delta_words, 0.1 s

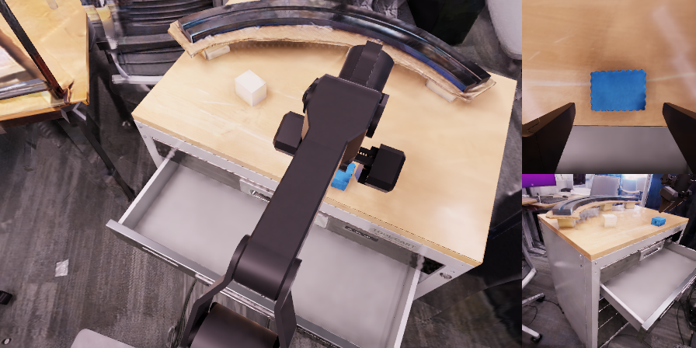R 124 517 322, 16 93 32, 90 -1 -43, 74. Camera 591, 0 87 50, 100 0 0

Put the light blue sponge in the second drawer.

R right 0 open 2
